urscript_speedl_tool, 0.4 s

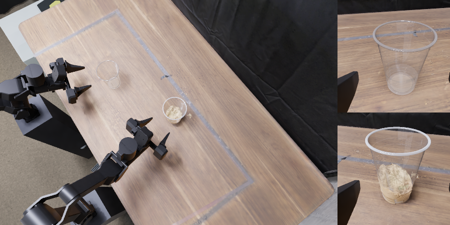R -38 878 224, 64 32 70, 74 0 -67, 86. L -343 870 434, 86 33 38, 40 0 -92, 86. Camera 993, 0 95 31, 100 0 0

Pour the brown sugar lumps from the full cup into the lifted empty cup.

speedl(in_tool([-0.011, -0.005, 0.008, 0.01, 0.01, -0.01]), a=5) # right
rq_move(0) # right
speedl(in_tool([-0.007, 0.004, 0.001, -0.01, 0.02, 0.01]), a=5) # left
rq_move(0) # left
